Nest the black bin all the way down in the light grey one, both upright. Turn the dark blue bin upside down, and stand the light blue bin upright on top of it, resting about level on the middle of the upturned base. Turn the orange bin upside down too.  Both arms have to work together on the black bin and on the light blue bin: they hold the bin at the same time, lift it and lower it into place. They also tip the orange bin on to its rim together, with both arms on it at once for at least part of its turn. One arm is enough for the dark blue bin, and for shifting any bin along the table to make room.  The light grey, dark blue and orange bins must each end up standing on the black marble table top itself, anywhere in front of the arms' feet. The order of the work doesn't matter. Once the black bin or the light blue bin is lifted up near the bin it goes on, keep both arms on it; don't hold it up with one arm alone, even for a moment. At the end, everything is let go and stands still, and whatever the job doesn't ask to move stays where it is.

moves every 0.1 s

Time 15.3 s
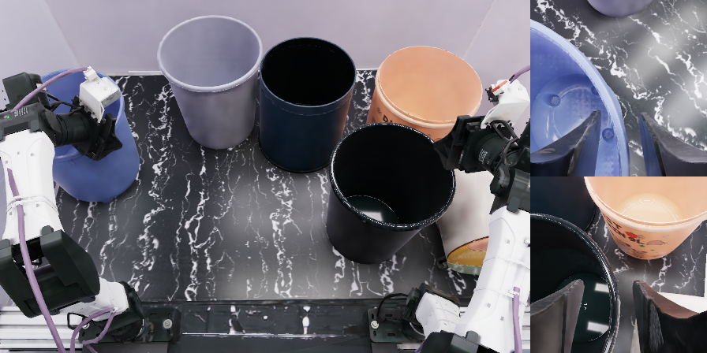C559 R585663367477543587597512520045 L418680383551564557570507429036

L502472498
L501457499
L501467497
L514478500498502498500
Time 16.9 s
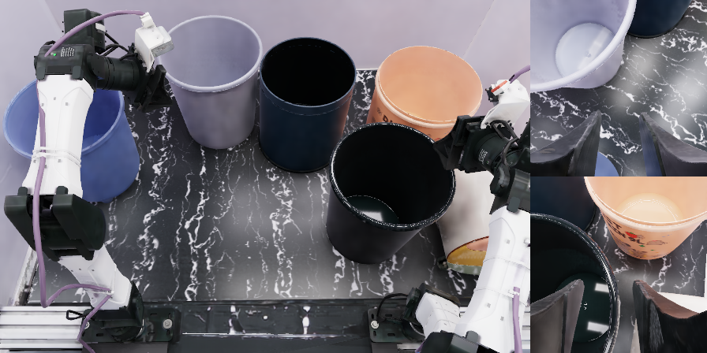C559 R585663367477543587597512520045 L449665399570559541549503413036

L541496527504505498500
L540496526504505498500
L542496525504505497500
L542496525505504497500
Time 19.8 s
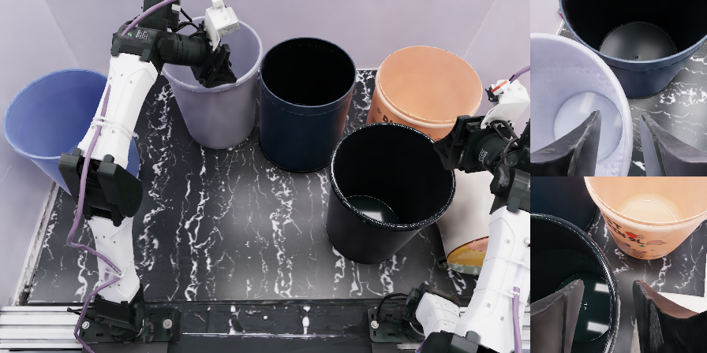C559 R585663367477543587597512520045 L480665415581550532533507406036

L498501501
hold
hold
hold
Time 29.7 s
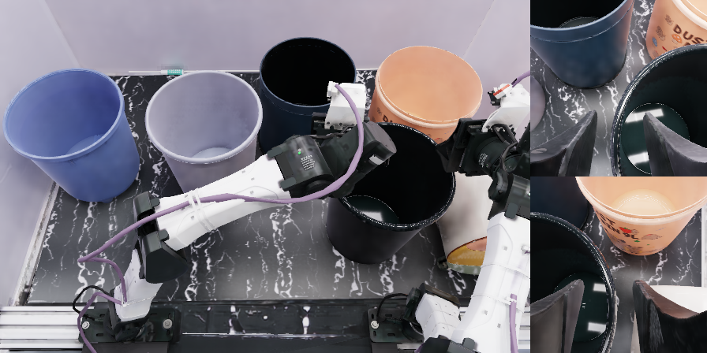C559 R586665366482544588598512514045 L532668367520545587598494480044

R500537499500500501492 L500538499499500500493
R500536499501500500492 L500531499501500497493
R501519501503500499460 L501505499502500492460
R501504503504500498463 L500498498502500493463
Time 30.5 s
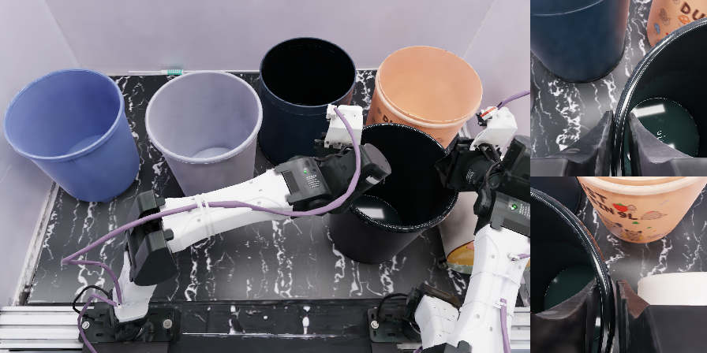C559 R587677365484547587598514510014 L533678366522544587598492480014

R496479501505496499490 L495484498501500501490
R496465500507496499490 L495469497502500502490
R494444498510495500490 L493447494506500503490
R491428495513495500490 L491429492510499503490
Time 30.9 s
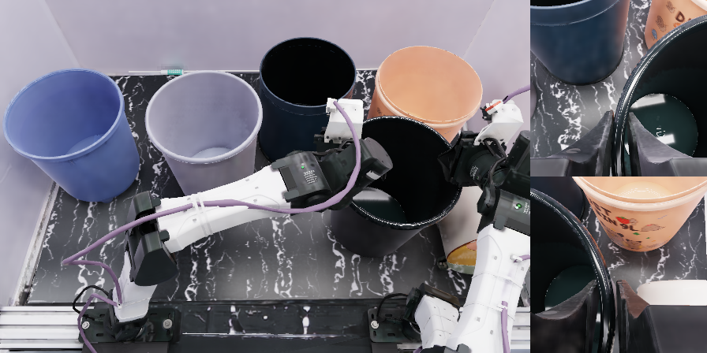C559 R586669365483541590598512513014 L533670366522542588597491480013

R487422491515495501490 L485421490515498504490
R483424488515495503490 L481420488517497505490
R477428488515495504490 L476421487518497506490
R473427488516495505490 L472418487519497507490
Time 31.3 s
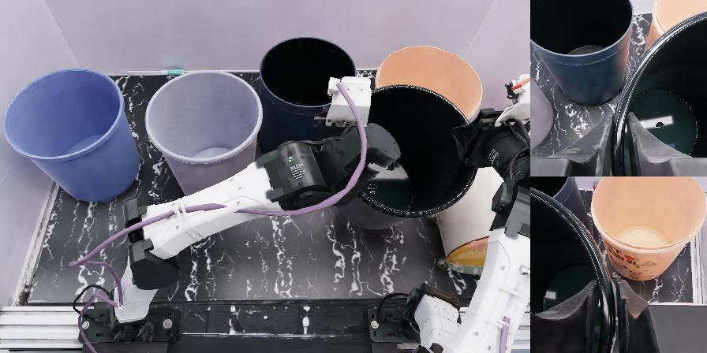C559 R583646364481525595598507517014 L530648363520528594598494480013

R468428491516495506490 L466418489519496508490
R464428494515495507490 L461417491519495508490
R471447496511496507490 L468435493514497505490
R466445498511495508490 L464434495513497504490
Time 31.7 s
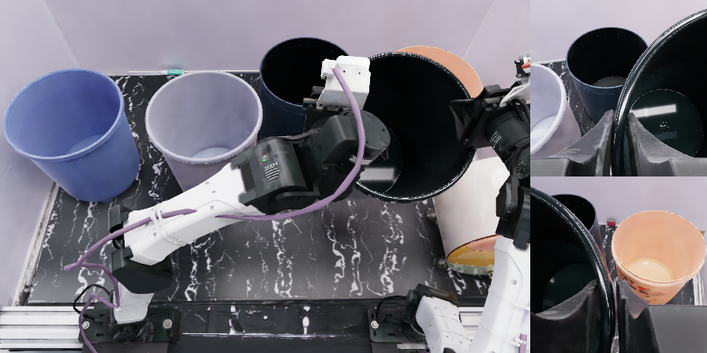C559 R575629364478512597597506522014 L522630361515514598599503485013

R463445500511495508490 L462434496512497505490
R453438504512494508490 L452427498512496505490
R446431504514493508490 L446424499513496504490
R450443505511495508490 L450436500511497502490
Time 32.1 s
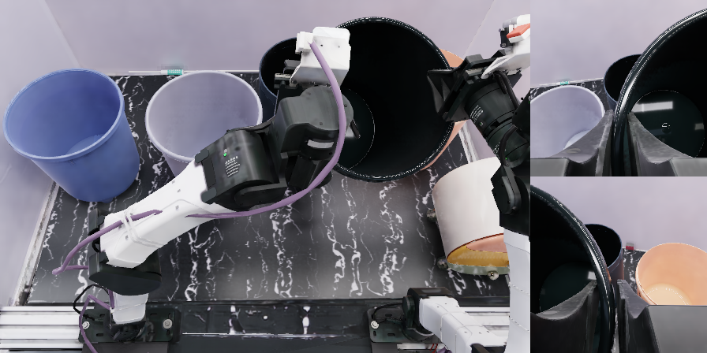C559 R560614368470502595595507530014 L507612361506504600599511494013

R457455506509497507490 L458448502509500501490
R465464506507498506490 L465459504507502501490
R467469507506499504490 L468466506506502500490
R465470508505498503490 L467470507505502499490
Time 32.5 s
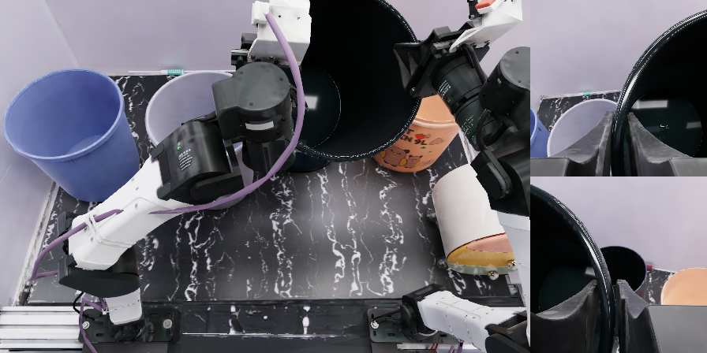C559 R546606371465496594593509535014 L494602361501499600599514499013

R465472508505498503490 L466472507505502499490
R464475509505498502490 L466476508505502499490
R464478509504498502490 L466479508504502498490
R464479509504498501490 L466480508504502498490
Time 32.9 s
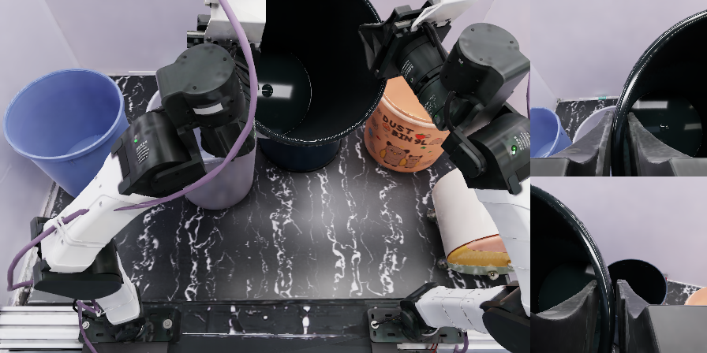C559 R533601376461493592591510540014 L481596363496497600599515504013

R463481510503498501490 L465483508503502497490
R462484509503498500490 L465486507503502497490
R464486508502498500490 L466489506502502497490
R475489505 L477491505502503497490
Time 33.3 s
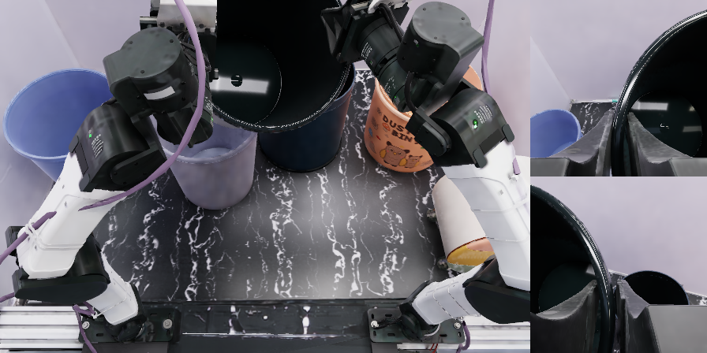C559 R519599380457492590589510544014 L468593366492496600598516509013

R481492504501499499490 L483494505501503496490
R487493502 L488497505501504495490
R487494502501500498490 L488497504501504495490
R486494500 L487497503501504496490
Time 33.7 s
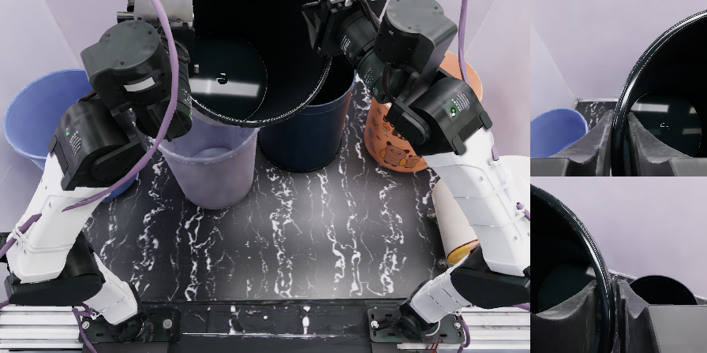C559 R513599383455493589589510545014 L462593367490497599598516510013

R489494500500500499490 L490497502501504495490
R493494499 L493497502501504495490
R495494499 L496497502501504495490
R496495498500500499490 L497497502501505496490
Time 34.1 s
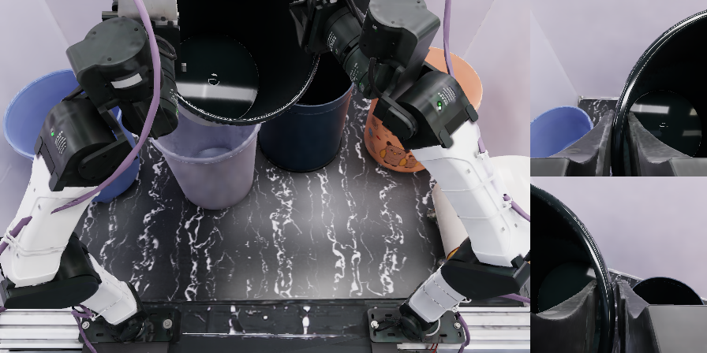C559 R509599384454494589588509546014 L459594367489498599598515511013

R496495498 L496497502501504496490
R495495498 L496496502501504496490
R498495497 L498496501501505496490
R500494496 L500495500501505496490
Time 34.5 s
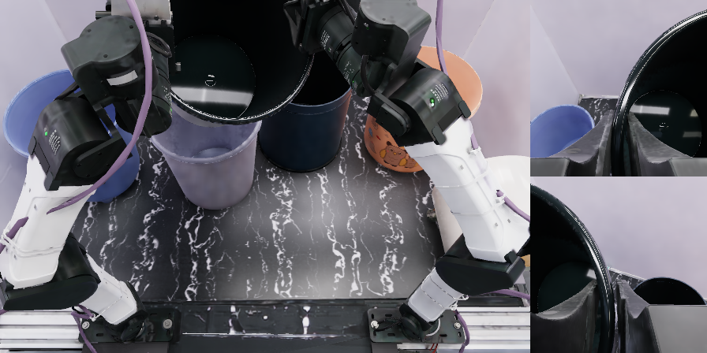C559 R507599385454495589588509546014 L457595368488499599598514512013

R502493496 L502494500502505496490
R502492495 L502493499502505496490
R502491495 L503493499502505496490
R502492496 L503493499502505496490
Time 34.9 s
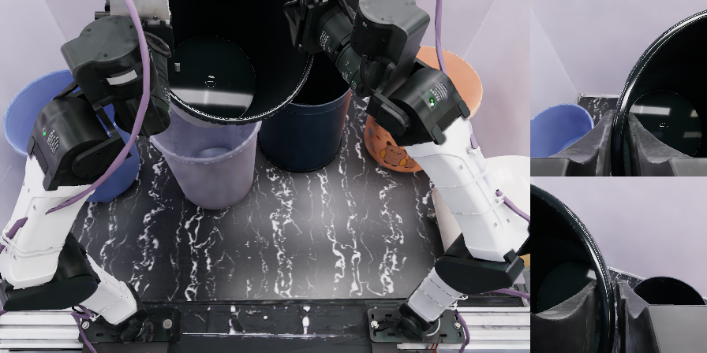C559 R507599384454495589588508546014 L456595368489499599598514511013

R502492496 L503493499502504497490
R503494497 L503494500502504497490
R503496498 L504495500502503498490
R502498499 L503497500
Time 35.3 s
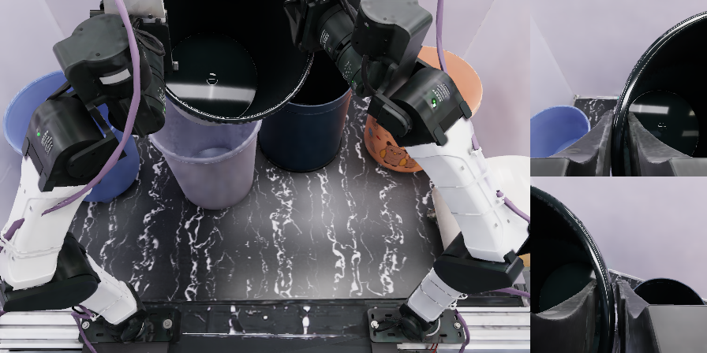C559 R507598384455494589589509546014 L456594368491498600599511510013

L503497500
R501499499 L503497500
L502498500
L502498500
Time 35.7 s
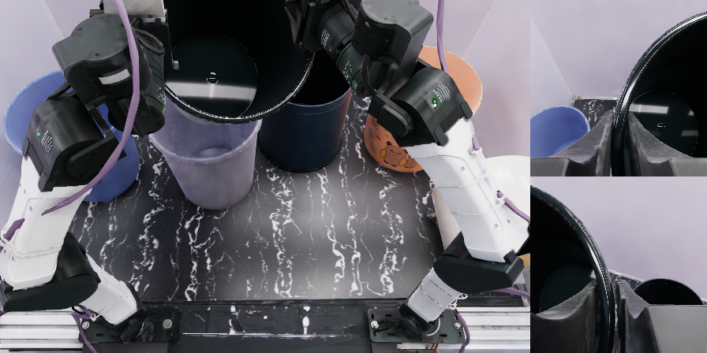C559 R508597384455494589589509545014 L457594368491498600599511509013

L502498500
L502499500
hold
hold
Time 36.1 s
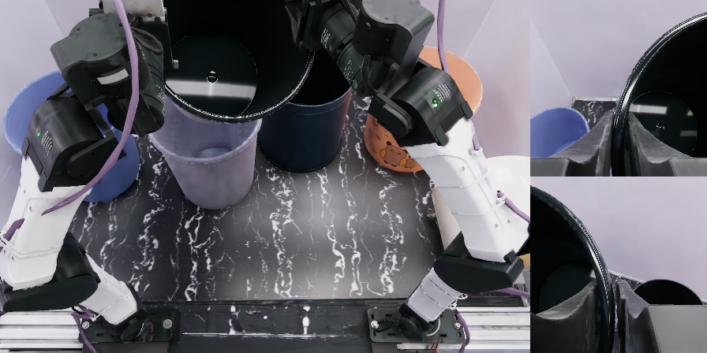C559 R508597384455493589589509545014 L457593368491497600599510509013

hold
hold
R499502499
R488510505496498498490 L489509505496500499490
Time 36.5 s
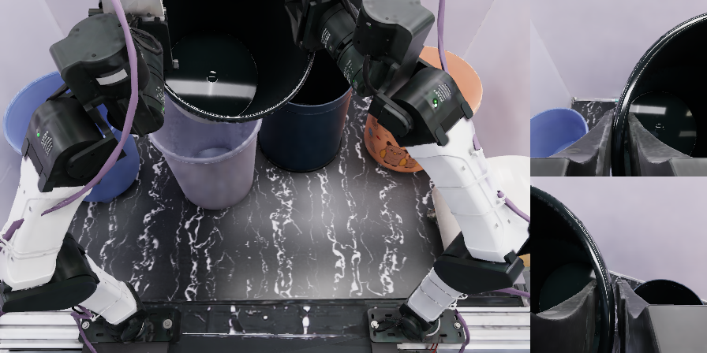C559 R508597384455493589589509545014 L457593368492497600599510509013

R476517511493497497490 L478518510493499498490
R475518512493497497490 L477518510493499498490
R471530516490497496490 L474526512491498499490
R474538517488497496490 L476533513489498499490
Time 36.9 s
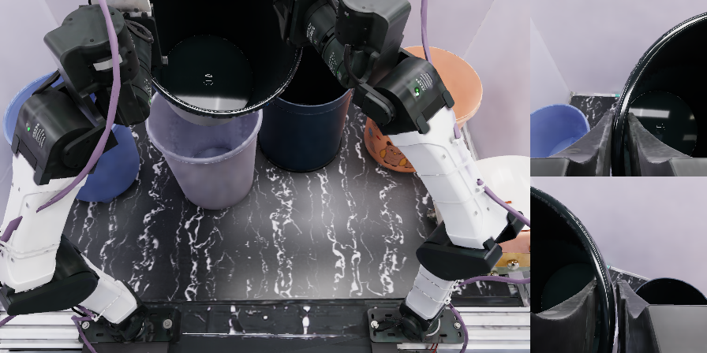C559 R503601388455498589589509545014 L452598373492502600599508508013

R477537516489498496490 L479534514489499498490
R479542519487498496490 L481538517488499498490
R483543520487498496490 L484540519487499498490
R485541520488498496490 L486539520488499497490
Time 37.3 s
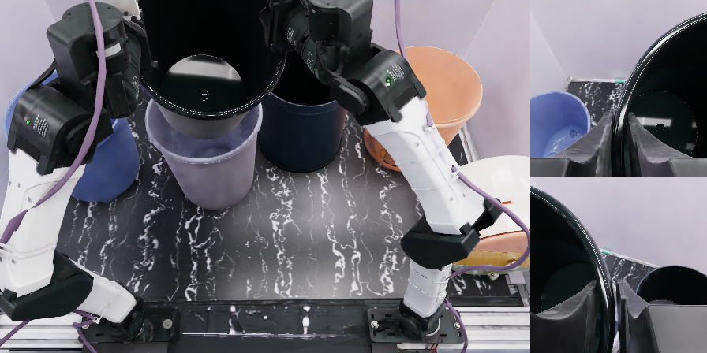C559 R498611394455509589589511544014 L447608379492513599600506507013

R485544521488497496490 L488541521488499497490
R486544521488497496490 L488542521488499497490
R486541519489497496490 L488539518490499497490
R486541519489497497490 L488539518490498496490
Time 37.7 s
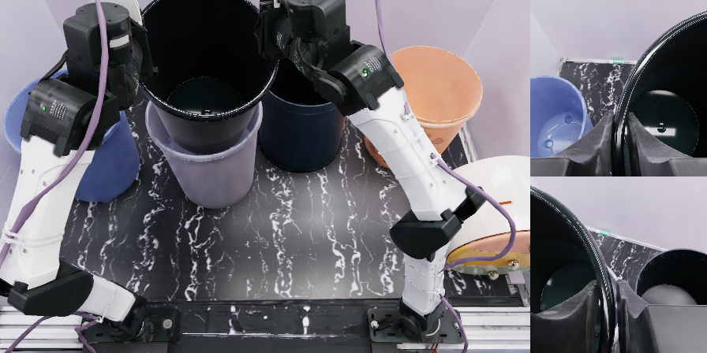C559 R495624400456522587590513542014 L444621386493526596600504506013

R486540519490497496490 L488539517491498496490
R488535518491497497490 L489534516493498496490
R487536517492496497490 L489535515493498495490
R487537517493496497490 L488536513494497495490
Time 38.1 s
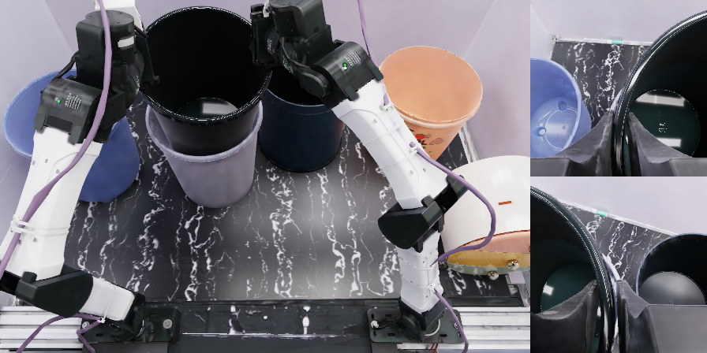C559 R493636405457533584590513542014 L441634391493536593600501507013

R488534515493496497490 L489533511495497495490
R486537514494495497490 L487536509496496496490
R485540514494495497490 L486537508496496496490
R487537512495495498490 L488535506497496497490
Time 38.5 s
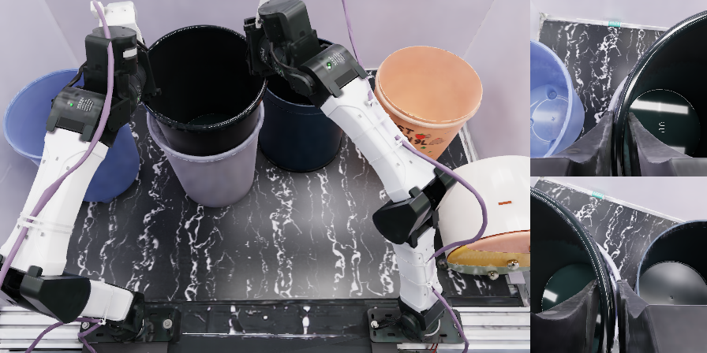C559 R490648408457541581590511542014 L439648393494544590600495508013

R487538511497495499490 L488535504499496497490
R487539511498494499490 L488535503500495498490
R489532508500495500490 L490528502501495499490
R494524506502496501490 L494521502504497498490
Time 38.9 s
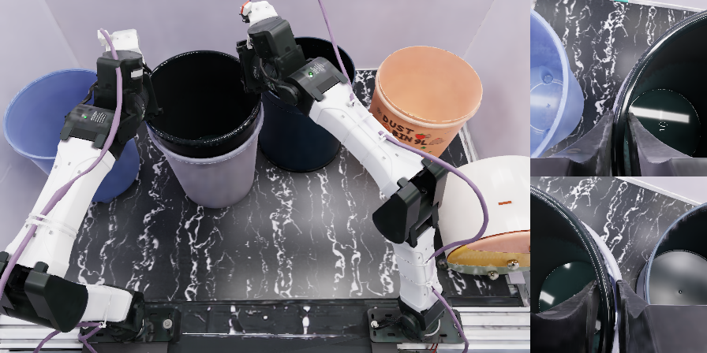C559 R487664410456549575589511545014 L436664393492550586599495513013

R496516506505497502490 L495516503506497498490
R498512504506498502490 L496513502508497498490
R498509504506498503490 L496509502508498499490
R499505503504498502490 L497502502506499500490
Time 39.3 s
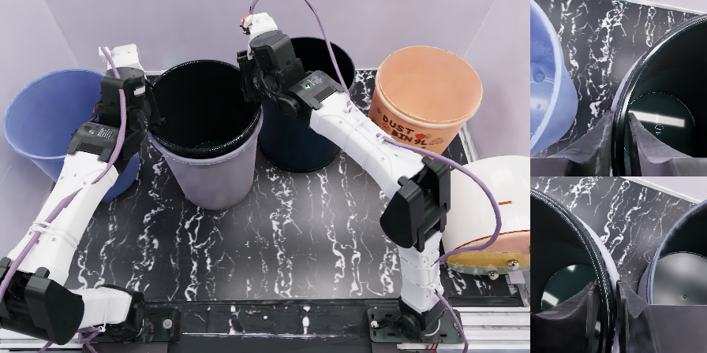C559 R487669411454546576588512546014 L436669393492546588599490514013

R499505504503499501490 L496503503503499502490
R499506504502499499522 L495504503500499504522
R499506504501499499522 L495504502499499504522
R499506503501499499520 L496504502499499504520
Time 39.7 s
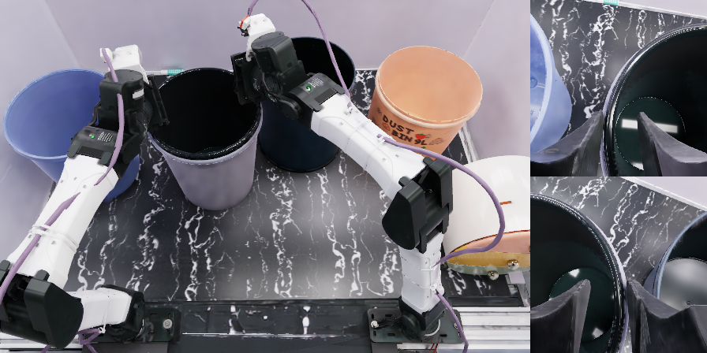C559 R485669410449545574585512551034 L438669394497545589599489509033

R504506505501504499500 L491504501499495503500
R506506507500506499500 L489505500499493503500
R507506506500506499500 L489505500499493503500
R507506504499505499500 L489506500498493503500
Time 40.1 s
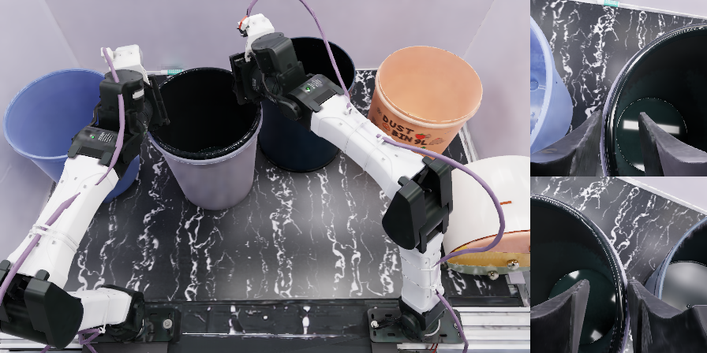C559 R485669411449544574585511552035 L438669394496544590599490509034

R509486505499505499500 L493484498498494502500
R509463506499504499500 L498463497498496501500
R519462514 L513461488
R531476522499501499500 L524467478499499500500
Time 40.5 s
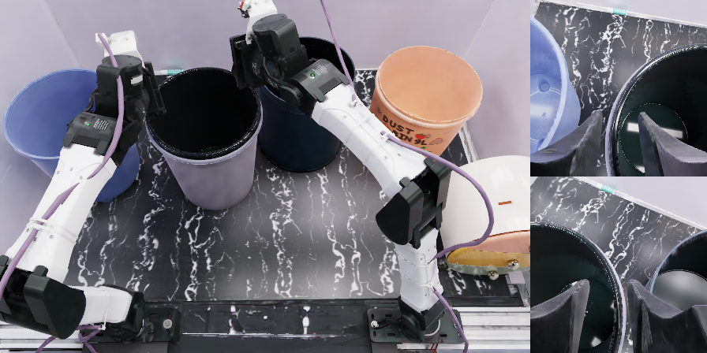C559 R486657414450539578586511550035 L438661394492543590599492513034

R540506523495501495500 L531487469497500500500
R542519524494499493500 L530498464495500500500
R536514522496496495500 L525493463
R528510519497494496500 L521487464500497498500
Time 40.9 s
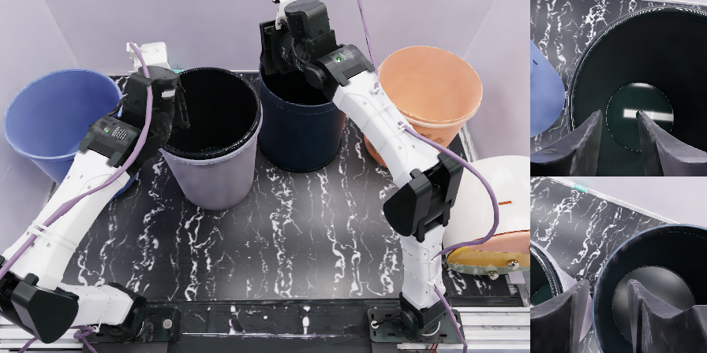C559 R501658422455543578589509545035 L451663385496548588600495507034

R528510520498494496505 L520485462502497499540
R530510521498494496505 L518486461502497499540
R529508521499494497500 L517487462502496500531
R529506520499494498500 L514491460501496500515
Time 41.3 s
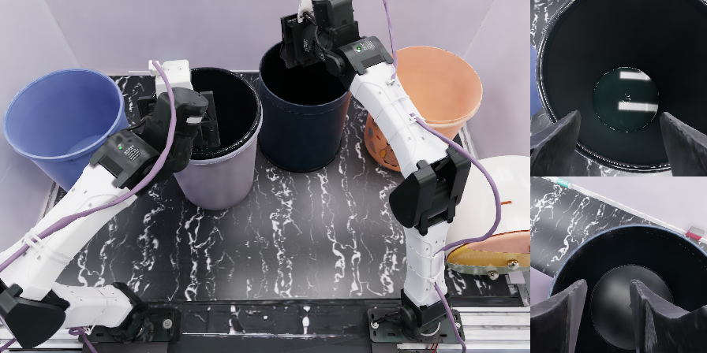C559 R513661429456545578588507546039 L461662374498548588600496504076

R527504519500494498500 L510494459501496500514
R523504517500494498500 L506496460500496500509
R523504516500494498500 L502504461500495500500
R524506516500494498500 L500512462499494500500
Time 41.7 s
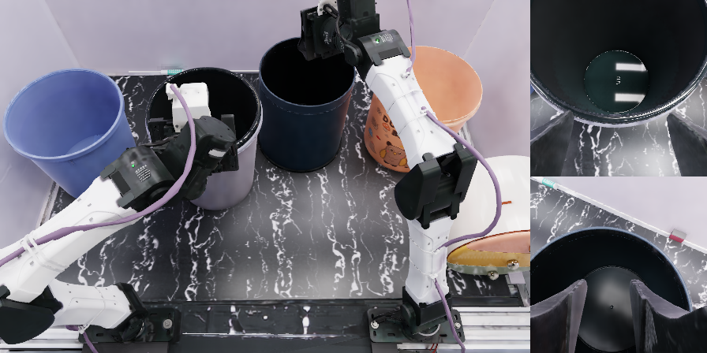C559 R522661434455545578588506547039 L468663363500548588600497501087

R523506515499494498500 L498516466499494500500
R522506514499494499500 L497529477499492502500
R519505513500494499500 L495538488499490503500
R516507510499494499500 L495540496500489503500
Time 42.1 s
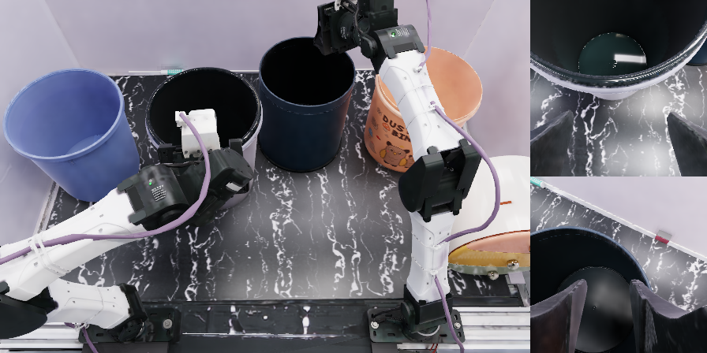C559 R531662439455545577587504548039 L470672356498550587600497504087

R514506508499494499500 L499540504501489503500
R512505508500495499500 L503538509502489502500
R511505507499495500500 L504535513503490502500
R507504505499496500500 L502524511503492501500
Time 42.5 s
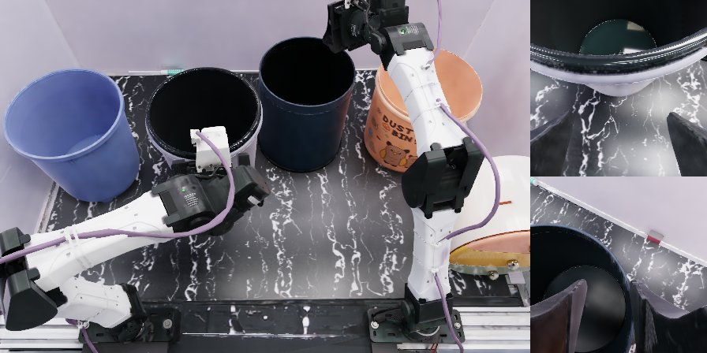C559 R536662442454544577587504550039 L472685357490551585599501511087

R505504505499496500500 L500518511504493500500
R504505503499496500500 L499513511504493500500
R503505502499496500500 L497514511504493501500
R504504503499496500500 L495514511503493502500
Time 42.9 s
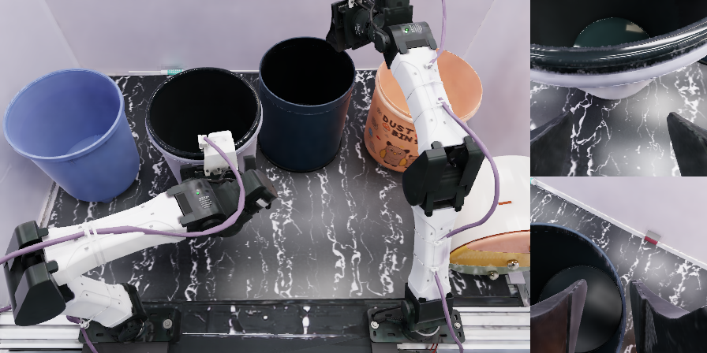C559 R538663443454544577586503550039 L474690359488550586599499514087

R504504503499497500500 L493512509503493503500
R503504503499497500500 L493509508503494502500
R502505502499497500500 L493508508503494503500
R501504502499497500500 L492508507502494503500
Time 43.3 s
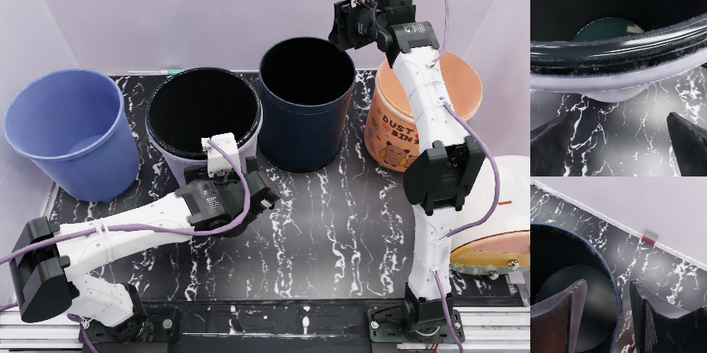C559 R539663443454544577586503550039 L475694361487549586599499516087

R502504502499497500500 L492508508502494503500
R502504502499497500500 L491507506502495503500
R501504502499497500500 L490505505502495503500
R500504502499497500500 L490503503502496503500
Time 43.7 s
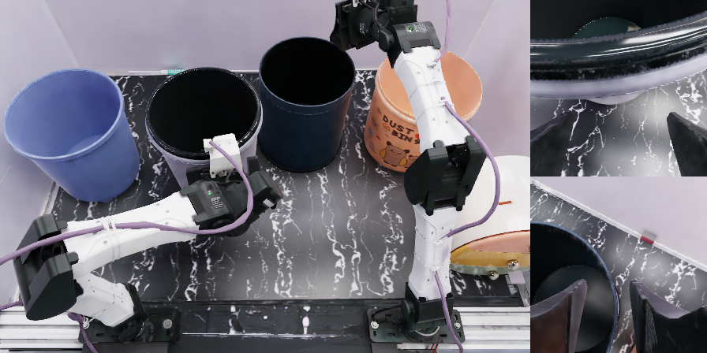C559 R540663443454544577586503550039 L476695362486549586598498517087

R499504502499497500500 L490501503502496504500
R499504502499497500500 L489501503501496504500
R500504501 L489501502501496504500
R500503499 L489501502501496504500
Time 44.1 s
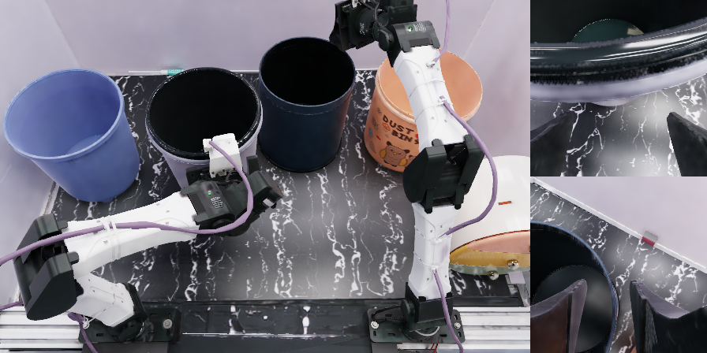C559 R540664444452545576585503552039 L475695363485548586598498518087

L490501501501497504500
L492501500500498504500
L494502499499499503500
L496501499
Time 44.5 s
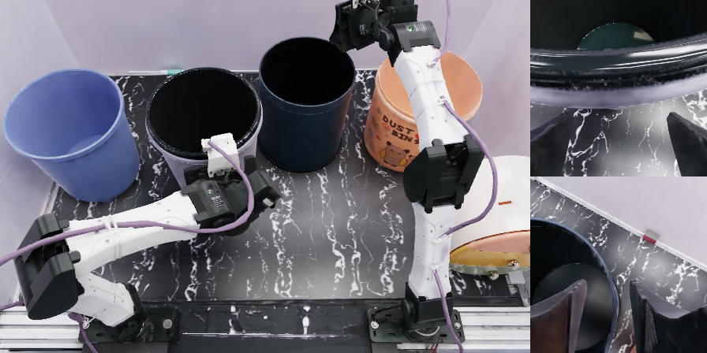C559 R540664444452545575585503553039 L473696363481547586598501521087

hold
hold
hold
hold
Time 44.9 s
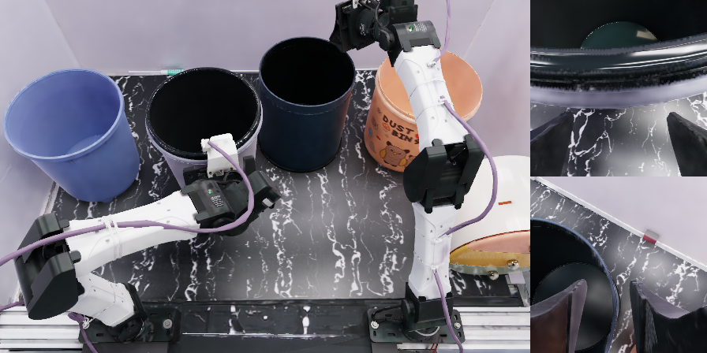C559 R540664444452545575585503553039 L473696363481547586598502521087

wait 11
R501514500 L501500503500498499500
R502529501 L501500507500496499500
R502528500 L501500507500496499500
R502523501503500501500 L501497510501495499500
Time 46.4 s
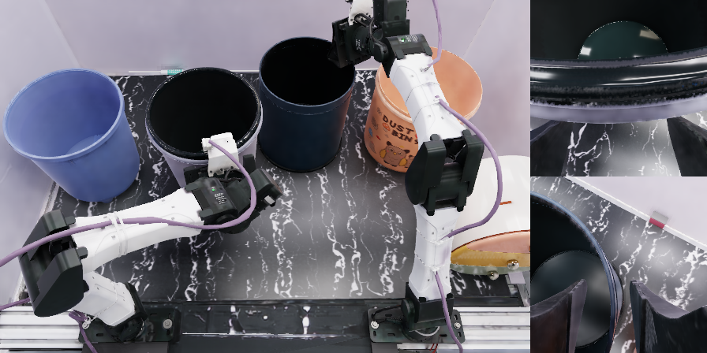C559 R540678443452551571585507552039 L472697364478548585597503523087

R502511503508500502500 L501494512501495498500
R502501502509500502500 L501493511502495498500
R502496501507500501461 L498494517502496499500
R502498501503500501461 L495495522501497499500
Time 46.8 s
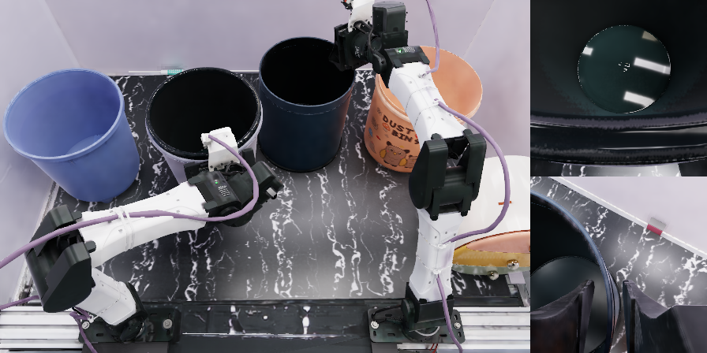C559 R540679444452546575585503553017 L472697368475548584596502528087

R503500499502500500475 L492494534501497499500
R501500497500500501494 L490494543
R502500497500500501494 L493494537
R502500498500500501494 L495493538
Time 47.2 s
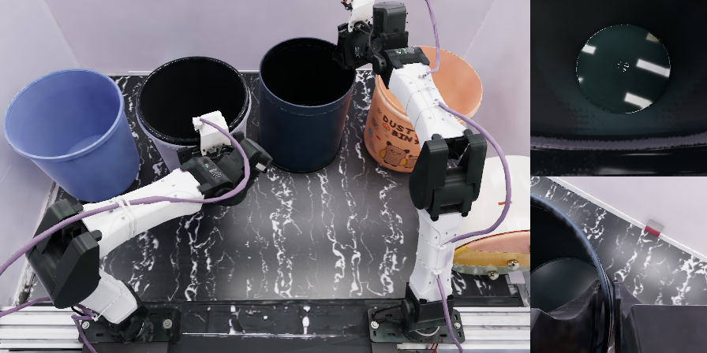C559 R540679444452545575585503553008 L467698377471548582595502532087

R501500498 L496492541502502500500
R501501498 L497492543502502499500
R499493496 L496491548503502498500
R497485493 L496490549503503498500
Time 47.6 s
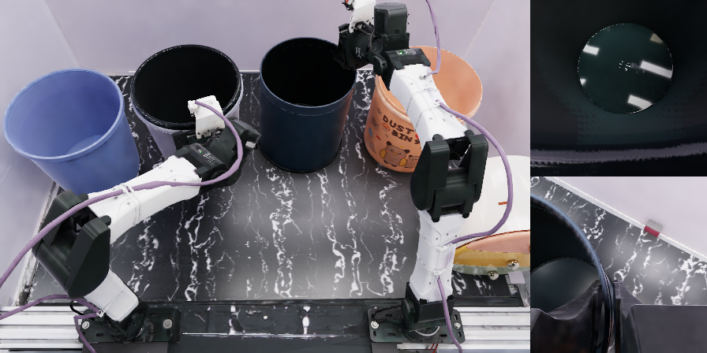C559 R541679444452544576585503553008 L463699388469549581594504534087

R496479491 L497489548504504497500
R491476480499498500494 L496488551504504497500
R486473471500496501494 L496488552504504497500
R483471465500496501494 L497487551504505497500
